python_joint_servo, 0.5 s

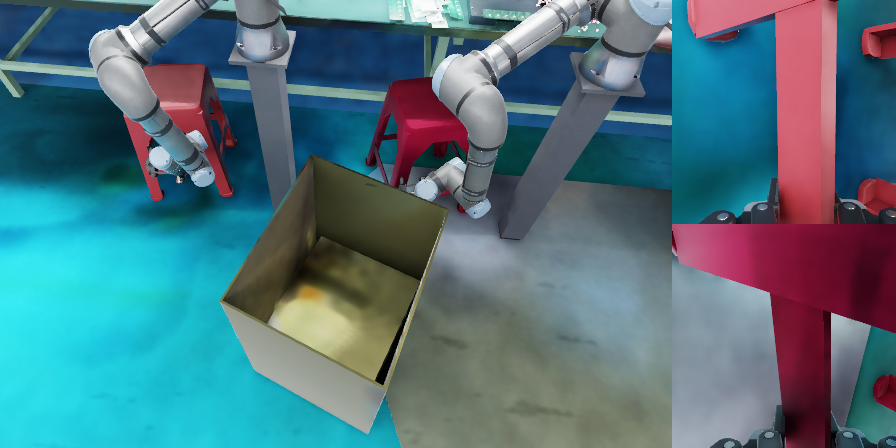R joints 34 -204 -76 -17 64 32, 43 -89 142, 59 -10 -80, 80 17 57, 26. L joints 35 -204 -81 2 59 27, 41 898 162, 54 13 -83, 82 16 56, 31. Camera -1091 153 1555, 56 5 -83, 11 -99 1
right.servo_j([0.586, -3.557, -1.332, -0.295, 1.121, 0.556])
right.gripper.move(0.026)
left.servo_j([0.603, -3.564, -1.419, 0.036, 1.027, 0.465])
left.gripper.move(0.031)

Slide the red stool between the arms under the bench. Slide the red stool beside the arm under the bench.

right.servo_j([0.577, -3.560, -1.377, -0.322, 1.175, 0.619])
right.gripper.move(0.000)
left.servo_j([0.549, -3.570, -1.408, 0.045, 1.013, 0.432])
left.gripper.move(0.000)
